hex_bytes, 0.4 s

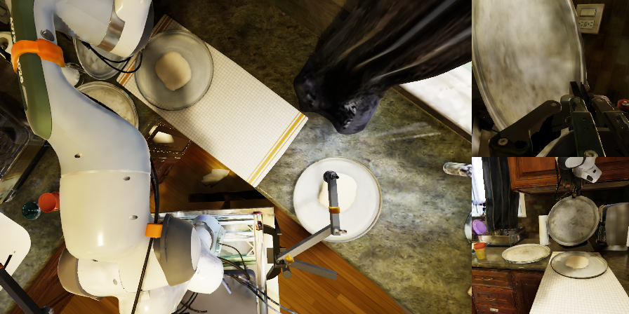R -399 483 401, -74 58 35, -55 -81 19, 4. Camera 900, -7 100 1, 100 7 0

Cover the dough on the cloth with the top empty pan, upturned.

8018047F98017F57FDFEE
